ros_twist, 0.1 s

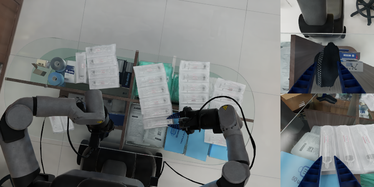R 299 -247 20, -22 79 -58, 96 27 1, 26. L 208 66 33, -42 -2 -91, -4 100 0, 45. Camera 362 -84 1259, 4 0 -100, 15 -99 1

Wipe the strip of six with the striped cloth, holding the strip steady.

right_twist: {linear: {x: 0.000, y: 0.000, z: 0.000}, angular: {x: 0.00, y: 0.00, z: 0.00}}
right_gripper: {position: 0.000}
left_twist: {linear: {x: -0.001, y: -0.004, z: -0.013}, angular: {x: 0.00, y: 0.00, z: 0.00}}
left_gripper: {position: 0.046}
